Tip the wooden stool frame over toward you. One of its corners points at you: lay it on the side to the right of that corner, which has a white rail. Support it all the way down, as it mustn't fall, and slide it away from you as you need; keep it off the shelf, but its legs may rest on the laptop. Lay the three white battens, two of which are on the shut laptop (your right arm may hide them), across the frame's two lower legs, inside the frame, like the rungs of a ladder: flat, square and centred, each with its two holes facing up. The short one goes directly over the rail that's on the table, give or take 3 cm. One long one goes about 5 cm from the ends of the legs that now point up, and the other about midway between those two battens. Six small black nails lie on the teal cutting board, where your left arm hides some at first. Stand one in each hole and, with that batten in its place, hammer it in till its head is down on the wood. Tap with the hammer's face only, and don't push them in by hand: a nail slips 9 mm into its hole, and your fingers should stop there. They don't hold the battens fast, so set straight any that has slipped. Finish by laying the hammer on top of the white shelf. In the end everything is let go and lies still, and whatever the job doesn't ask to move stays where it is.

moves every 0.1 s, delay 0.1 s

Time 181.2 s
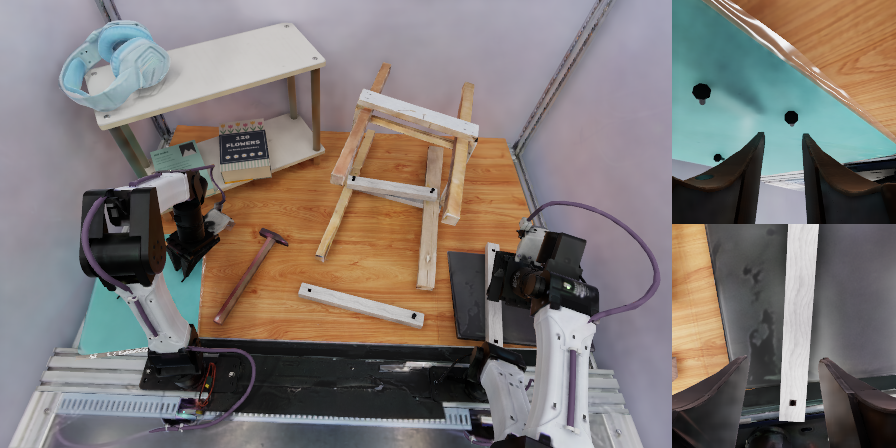C556 R596684332511582556598499481055 L413707352488598481583500445023

L503516496500496499500
L503518494499496499500
L503516494499496499500
L503512495499496499500
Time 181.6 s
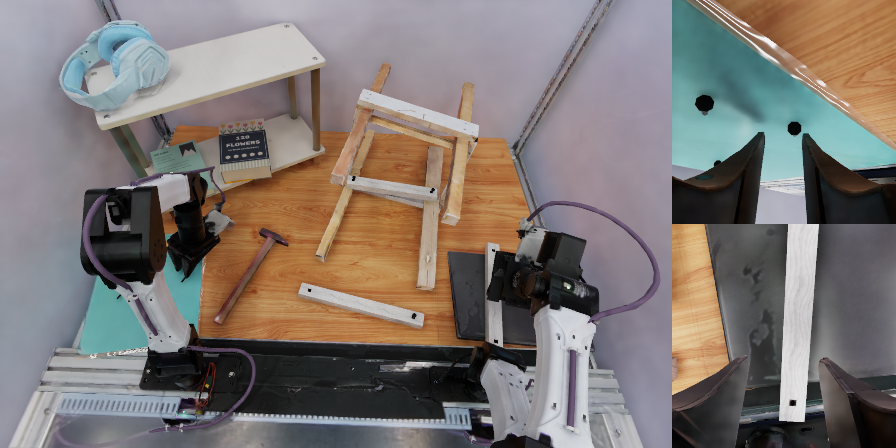C556 R596684332511582556598499481055 L413709352488598482584500445023

L503510495499497499500
L503509495499497499500
L503509494499497499500
L503508494499497499500
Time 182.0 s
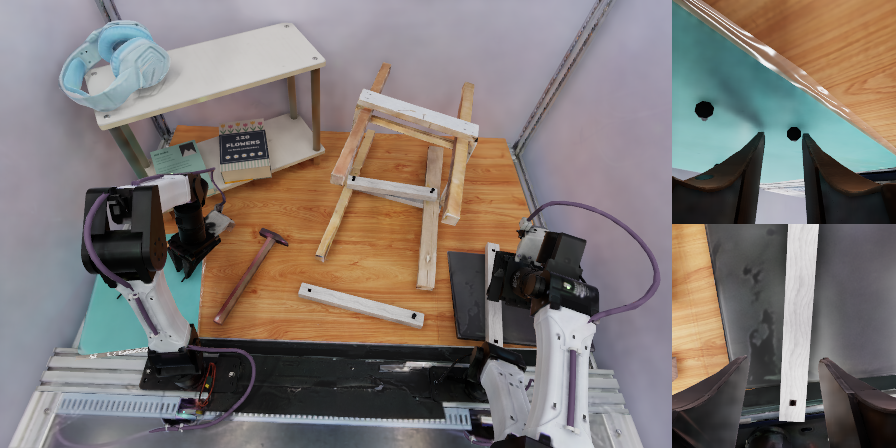C556 R596684332511582556598499481055 L413710352488598482584500446023

L503507494499497499500
L502504497
L501502499
hold
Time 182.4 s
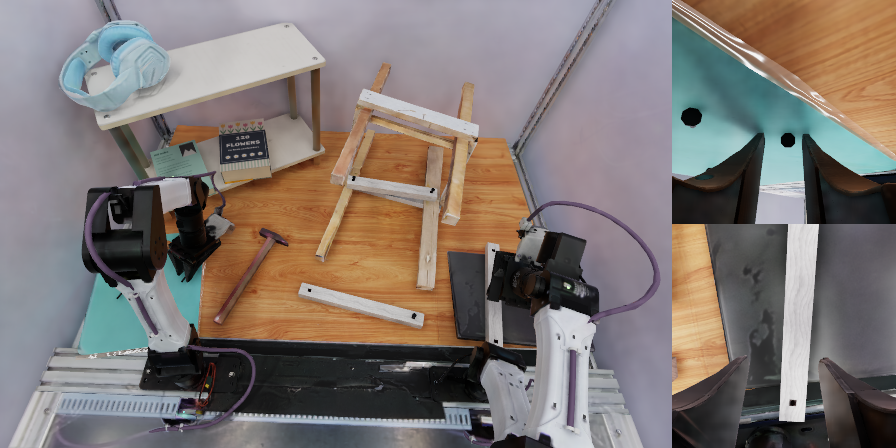C556 R596684332511582556598499481055 L413712351488597481585500447023

hold
L501501500500500499477
L501501500500500499477
L500501500500500500486
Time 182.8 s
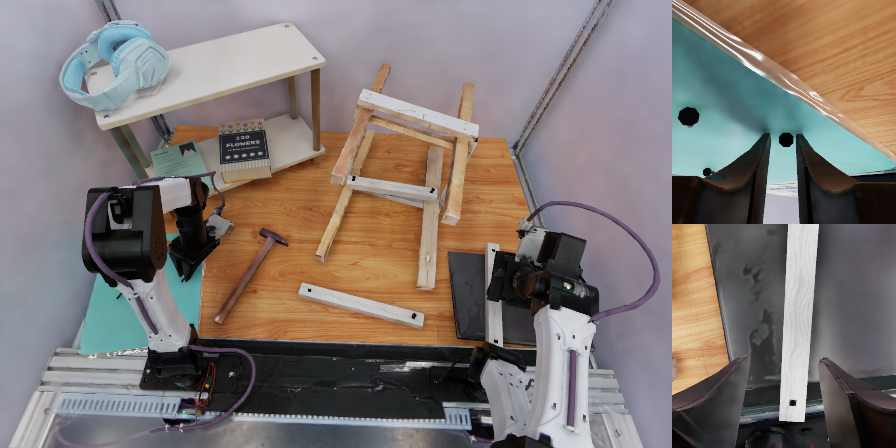C556 R596684332511582556598499481055 L413712350489597480585500448014

L500501500500500500493
L500501500500500500493
L500501500500500500493
L500496502502500500493
L500492504504500500493
L500483499502500500493
L501473494499500500493
L514464503507505494493
L527456512514510488493
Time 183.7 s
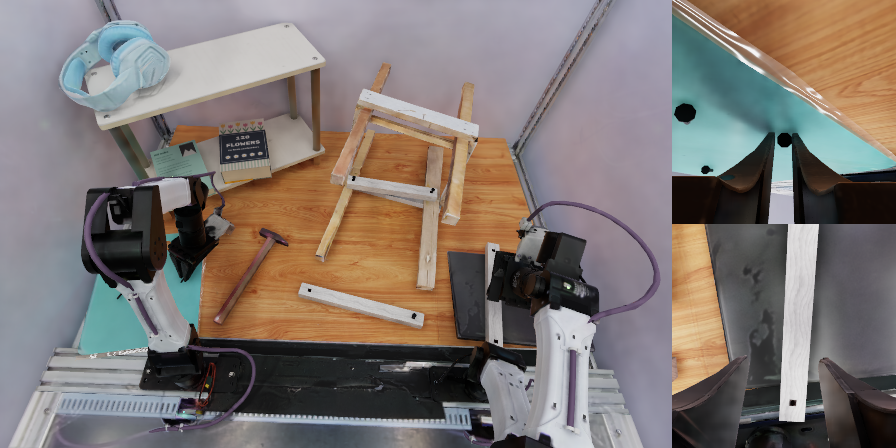C556 R596684332511582556598499481055 L413711349489597479586498448008

L546449527527516482493
L560447534535522479493
L569452529536524476493
L572459521535524474493
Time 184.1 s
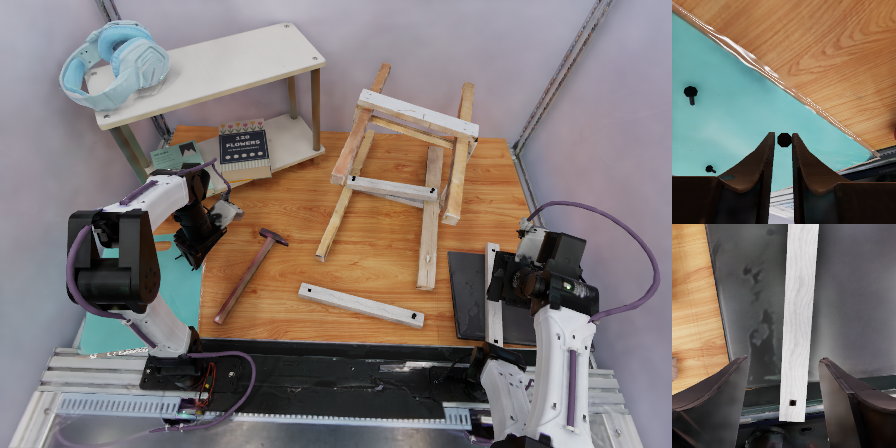C556 R596684332511582556598499481055 L425699354503600502579499439008

L572469510531523472493
L573474507529523470493
L574475504529524468493
L575475503530525467493
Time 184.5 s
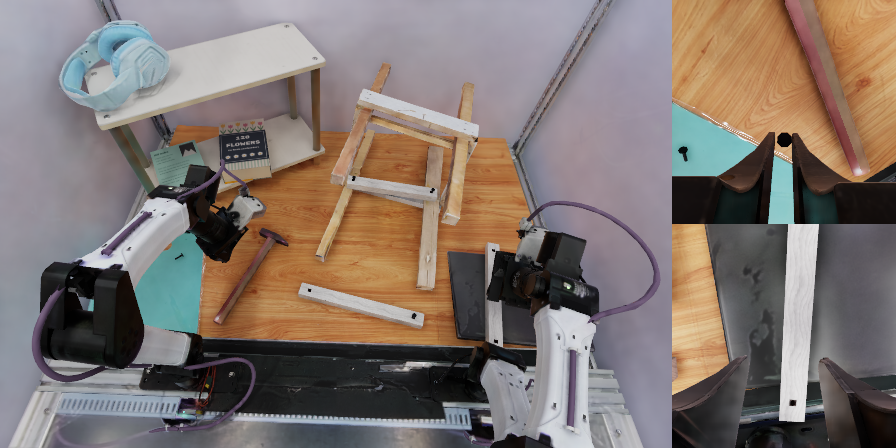C556 R596684332511582556598499481055 L442693355526594523567499426008

L575474497528525465493
L575473494527524463493
L571473490525524462493
L568474486524523461493
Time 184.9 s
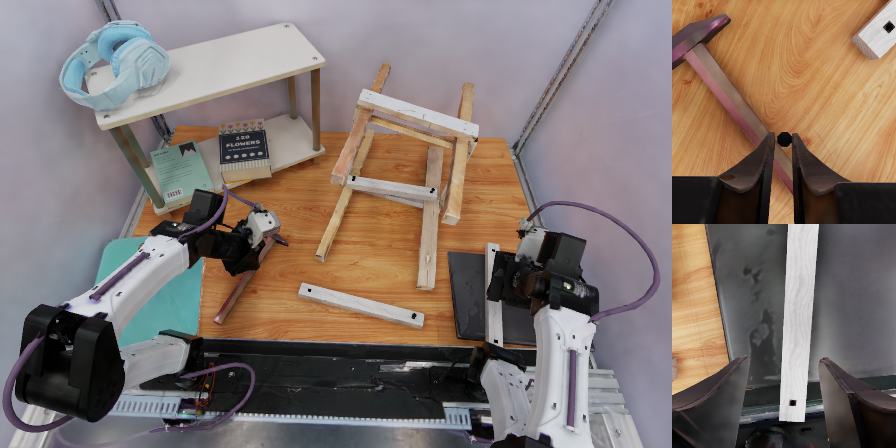C556 R596684332511582556598499481055 L463693349561573531548497412008

L559478482519521465493
L552482479515519469493
L538487483511515478493
L527492487509511485493
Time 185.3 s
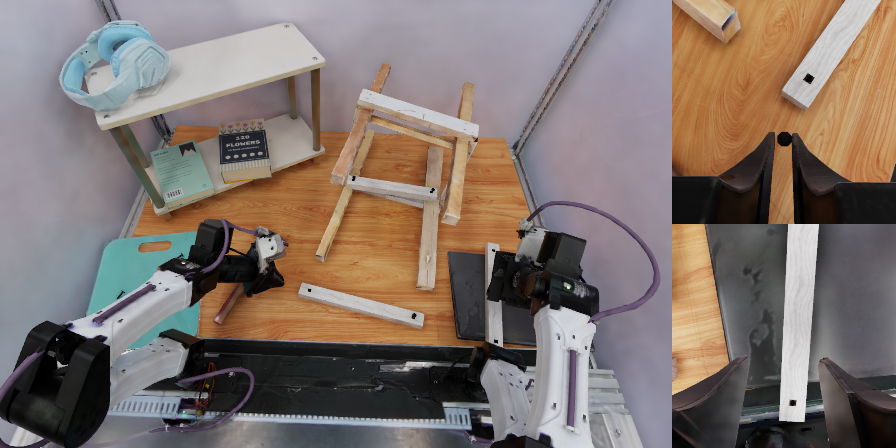C556 R596684332511582556598499481055 L477697341583551524532494405008

L518487496509507490493
L513484501509505492493
L510482504508504494493
L509484504507504495493
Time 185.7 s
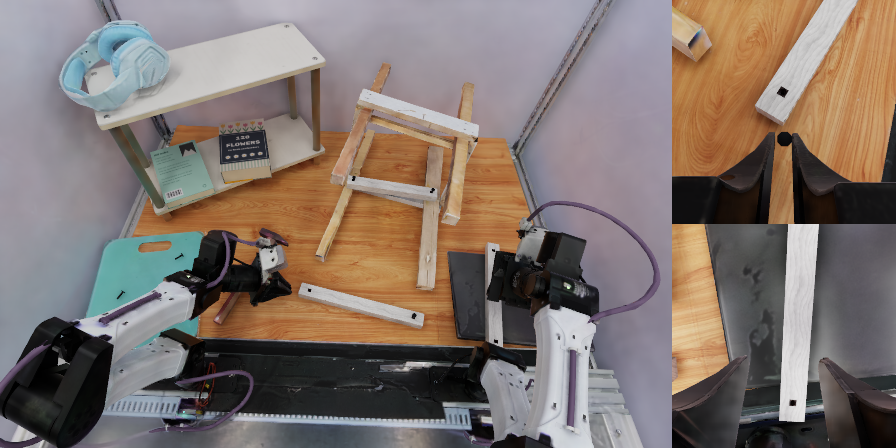C556 R596684332511582556598499481055 L480698338587545521527494404008

L508485503506503495493
L507486502505503496493
L506488502505503496493
L505490501504502497493
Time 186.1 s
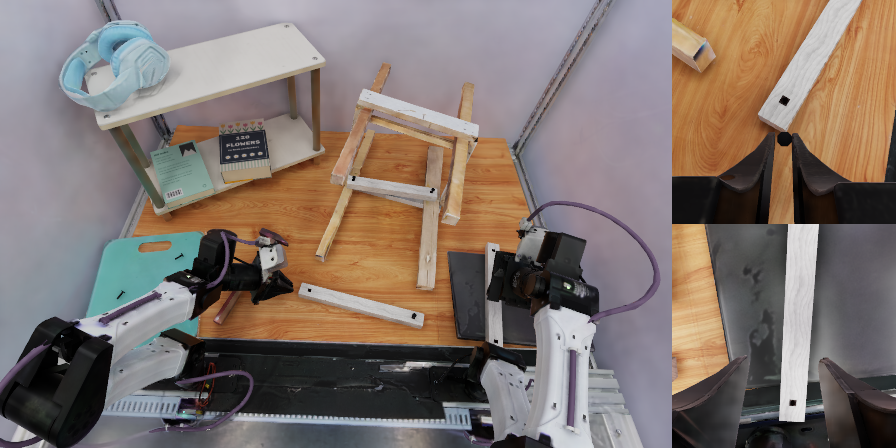C556 R596684332511582556598499481055 L481696338588542521525496403008

L503492502503501498493
L502495501
L500498501
hold
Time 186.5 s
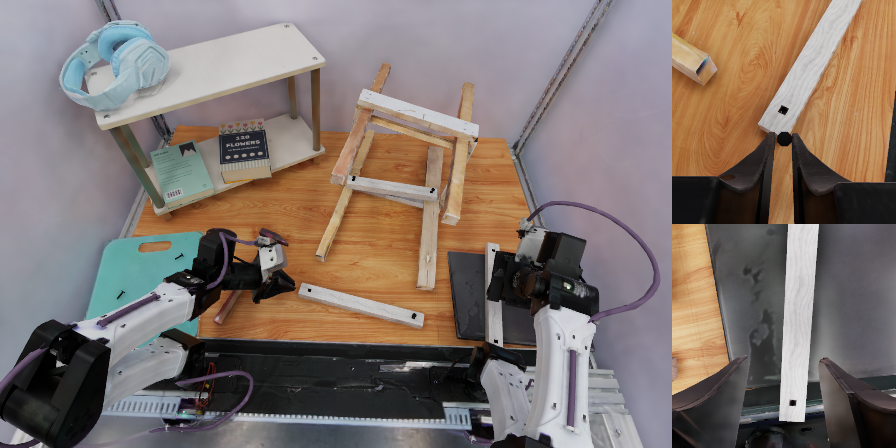C556 R596684332511582556598499481055 L482694338590539521523498403008

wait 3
L510501505502500500493
L518502508503500500493
L519502509504500500493
L517504514504498500493
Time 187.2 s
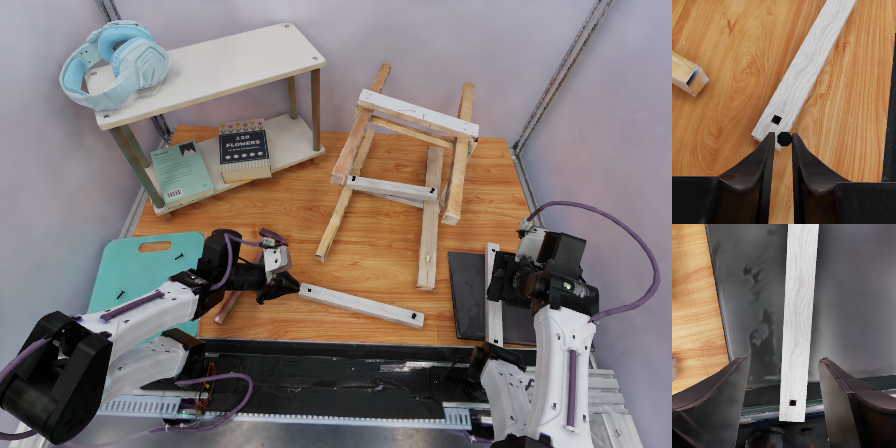C556 R596684332511582556598499481055 L486695337591539517520498402008

L514502517506496500493
L513503517505496500493
L510501515505496500493
L505502514505496500493
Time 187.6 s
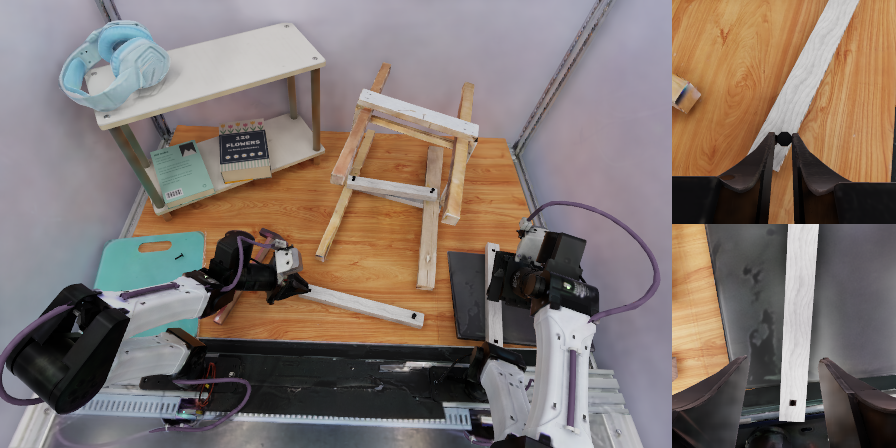C556 R596684332511582556598499481055 L490697338591539517519499402008

L503504512504496500493
L501507510503496500493
L500510508502497501493
L498513506502497501493
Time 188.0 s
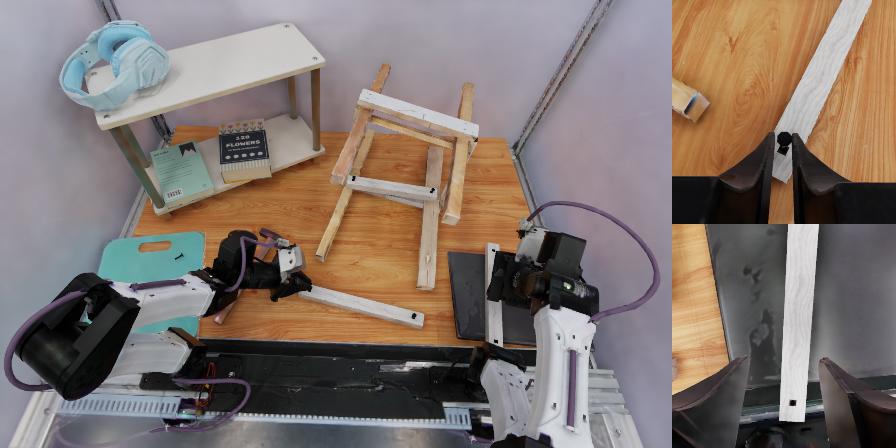C556 R596684332511582556598499481055 L492697341591537519520502402008

L497513503501497501493
L496511502501497502493
L496509501500497502493
L496508502500497502493
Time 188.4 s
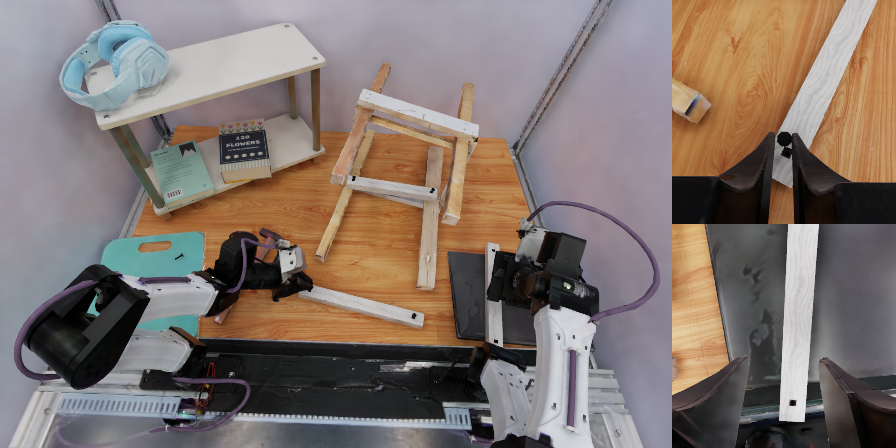C556 R596684332511582556598499481055 L492698341591536519520503402008

L496508501500497502493
L496508501500497502493
L496508500499498502493
L498507500
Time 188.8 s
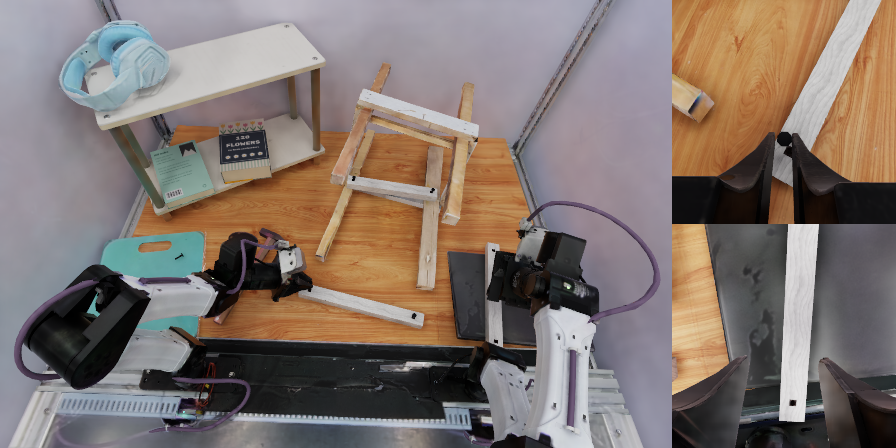C556 R596684332511582556598499481055 L492699342591536521521504402008

L499504500
L499502500
hold
hold
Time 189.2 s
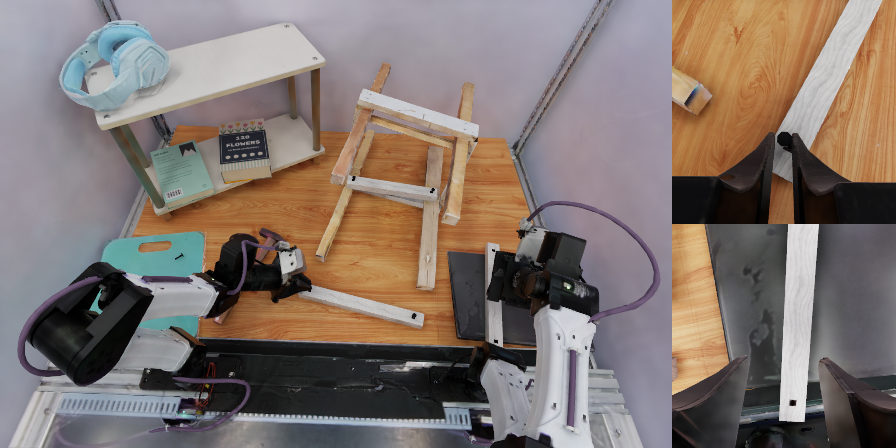C556 R596684332511582556598499481055 L491701342590538522522503403008

hold
L500502499499500500493
L500505498498500501493
L500505498
L499507498497500502493
L499508498497500502493
L499508498497500502493
L500506498
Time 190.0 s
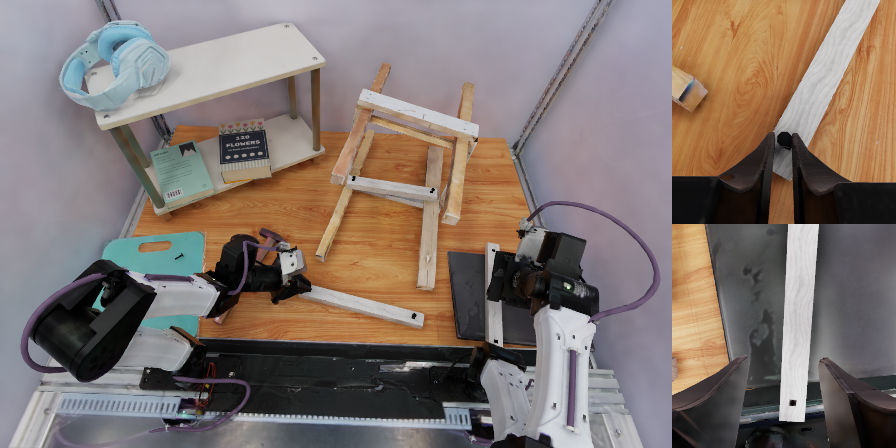C556 R596684332511582556598499481055 L491702341590539521522501402008

L500503499
L500502499
L500502499
L500502499
L500502499
L500502499
L500502499
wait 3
R490505494499492500500 L499501500499500500516
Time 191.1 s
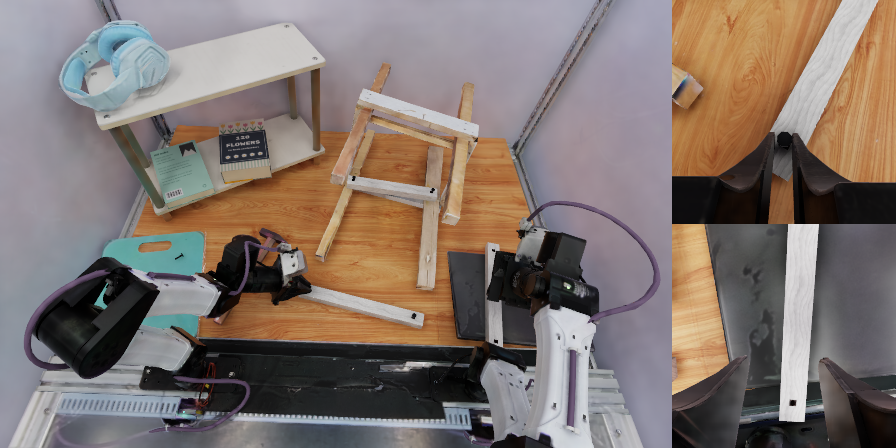C556 R596684332511582556598499481055 L491703341589540520522501402008

R481509489497483500500 L500500500500500500516
R471514486498476499500 L494498494497501502514
R463516486498472499500 L488497488493502505500
R458518487498469498500 L474493488492502512500
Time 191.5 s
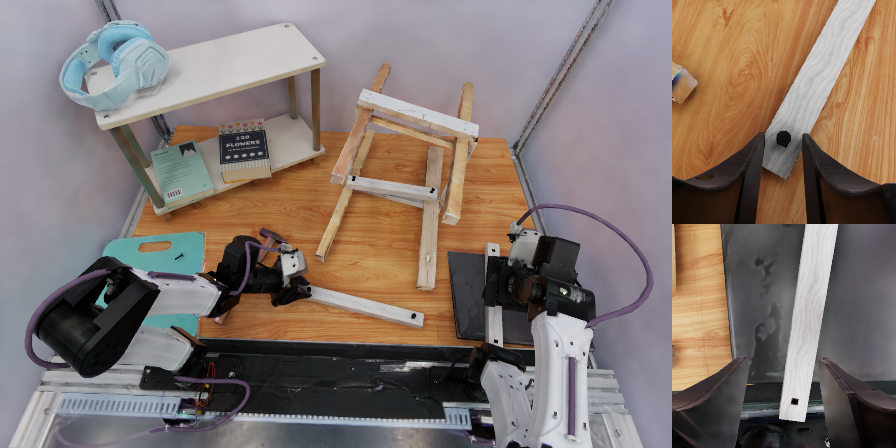C556 R592686331505582557600498494055 L490704340589542519522498403023

R457518489497467496500 L464489490492503517500
R451516497499463497500 L446486515498499528500
R446512505502462498500 L433488534502496537500
R444507513505461498500 L421494539499494543500
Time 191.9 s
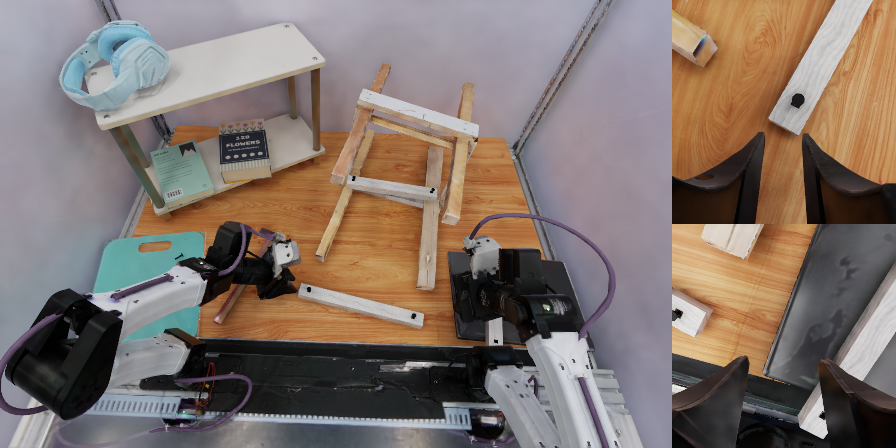C556 R576690328483582554594497534055 L480698343580556521527498404023

R441504519506461497500 L414499534495493545500
R436504519505463497500 L409502524489493545500
R431503519505464497500 L407499520487493543500
R424499515505464498500 L406498516484493541500
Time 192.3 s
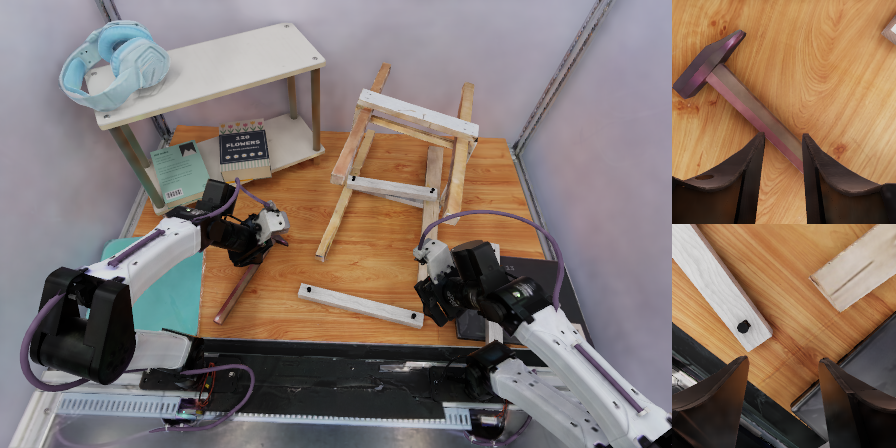C556 R557694329464584542571495571055 L457695358549583526537507408023

R418493515506464499500 L406499513483493539500
R419487514506468501500 L408507505480493536500
R425488511505471501500 L410512500478492533500
R443488508503480502500 L419517495478492527500
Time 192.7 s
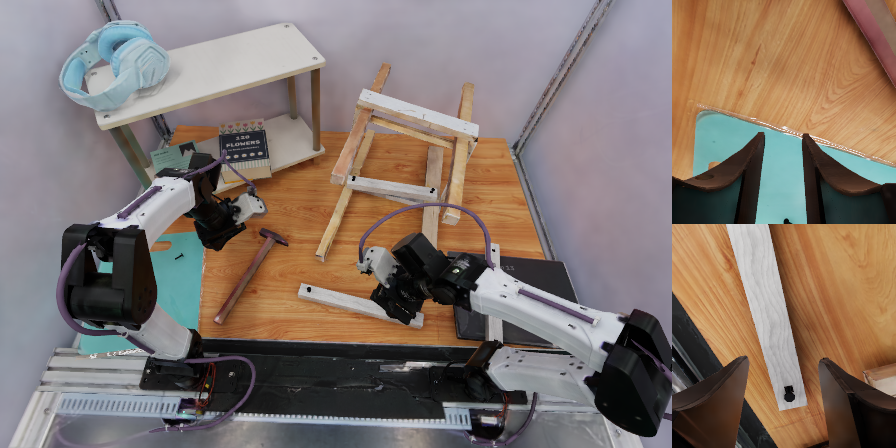C556 R535697331458588524540494591055 L431697365514598514546507411023

R458490505502487502500 L428518495480491522500
R475492503501493502500 L448514496486494514500
R485492502501496502500 L464509499490496508500
R490492502501497502500 L480501500495499504500
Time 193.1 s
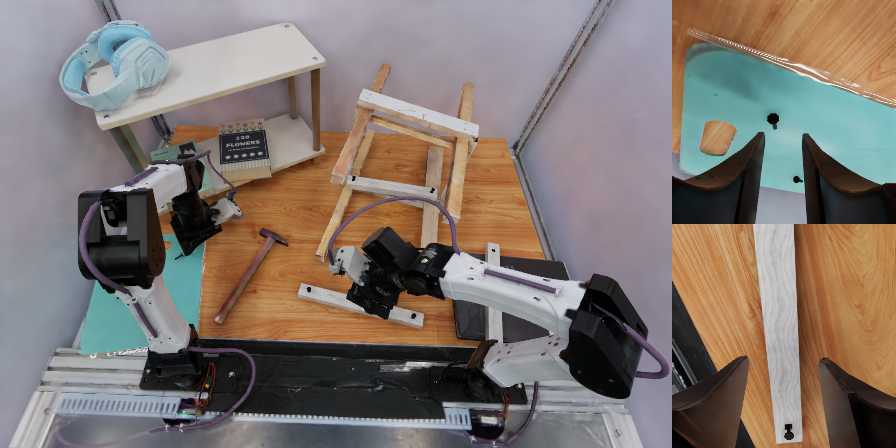C556 R525697332456588519529494595055 L412705365494600496555500417023

R491492501502497502500 L489497501497501502500
R491493501501497502500 L494495500499502502500
R492493501501497502500 L495495499499503501500
R493494501501497502500 L496495499
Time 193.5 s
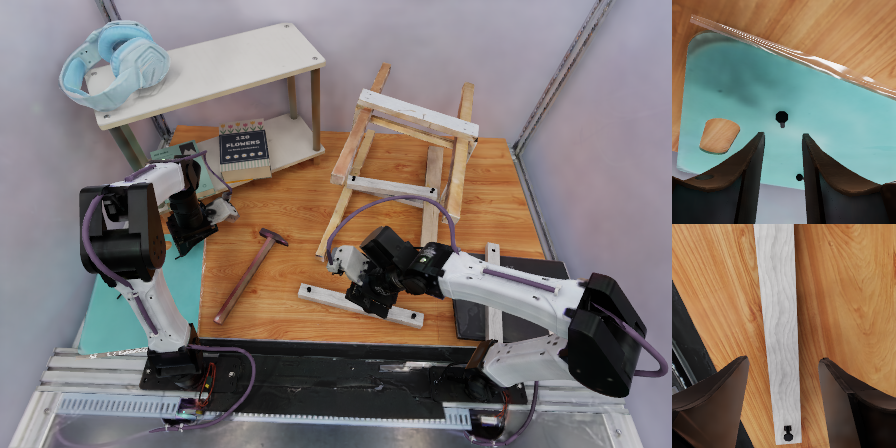C556 R524696332455587519528493596055 L409706366492599494557499418023

R496497499 L496495499
R498499499 L496495499
L497496499
L498497499
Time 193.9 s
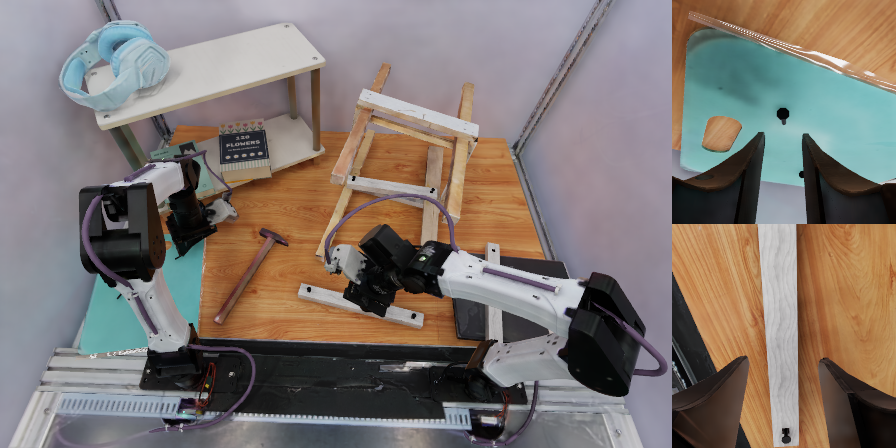C556 R522695332454587519526493596055 L409705365492599493555499417023

L499498500
hold
hold
hold
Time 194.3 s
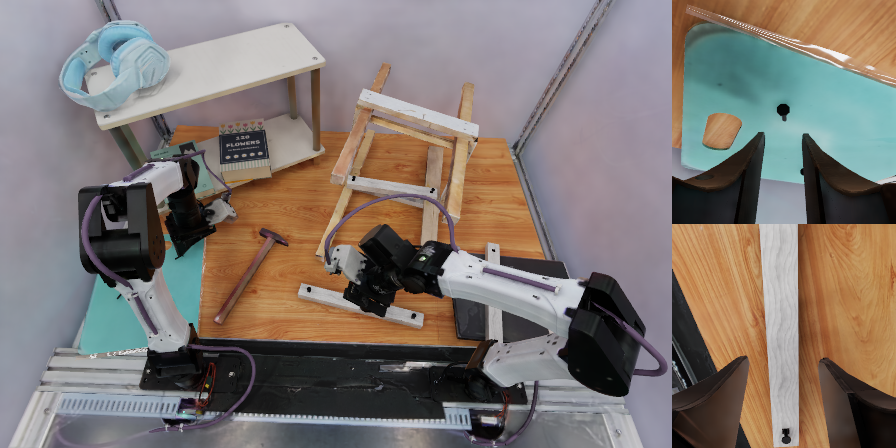C556 R522695332454587519526493596055 L408705365491599492554498416023

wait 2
R496511502498500497500
R493520504496499494500
R493520504496499494500
R494521503495499494500
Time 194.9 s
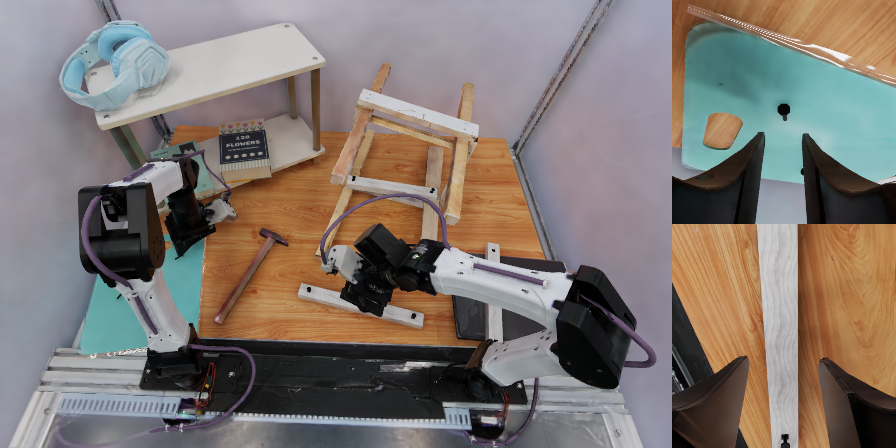C556 R521698333457589516526495597055 L408705365491599492554498416023

R495516501497499495500
R494514502497499496500
R497512500498499496500
R499510499498499497500
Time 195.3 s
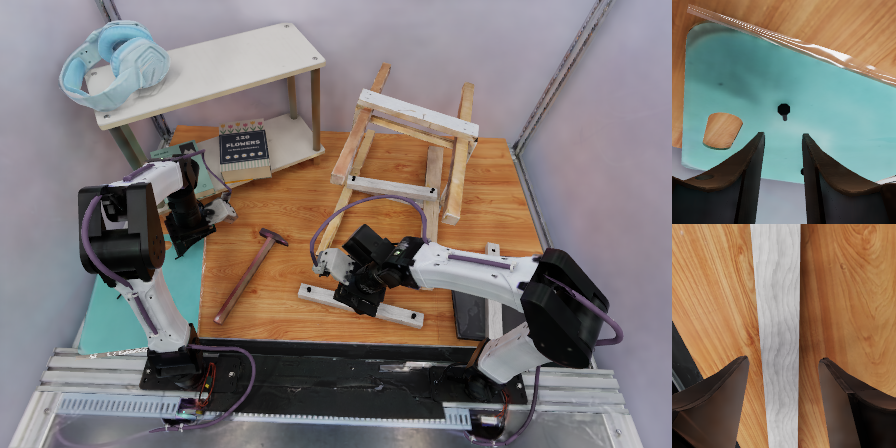C556 R520704334462592512525498597055 L408705365491599492554498416023

R499508499498499497500
R498509499498499497500
R498511499498499497500
R499511498497499496500
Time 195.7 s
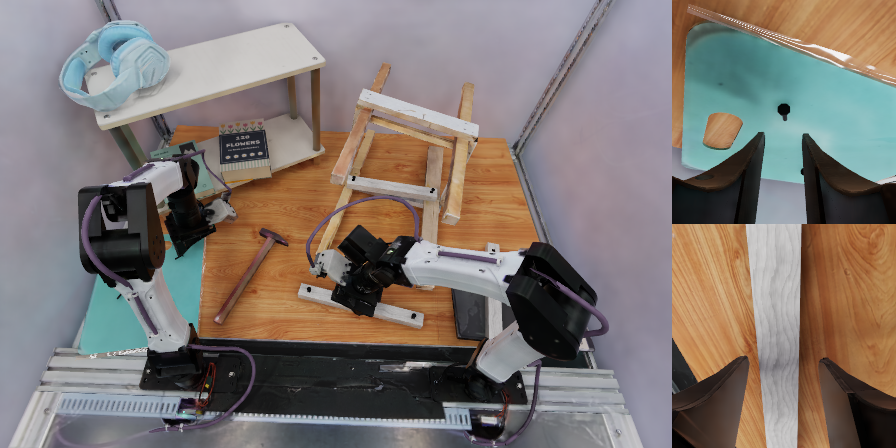C556 R519707334464593510525499597055 L408705365491599492554498416023

R499511498497499496500
R500507498498499497500
R501504497
R502502496
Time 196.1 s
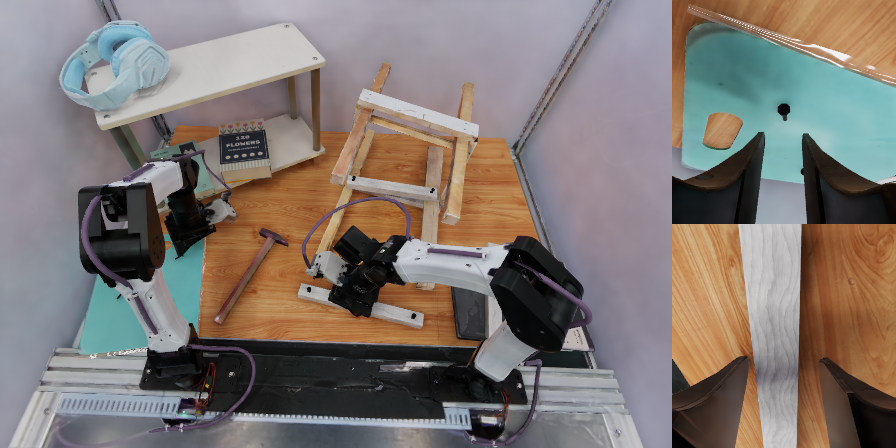C556 R518709335467594508524500597055 L408705365491599492554498416023

R502502496
R502502496
R502502496
R502502497
R503502497
R503501498
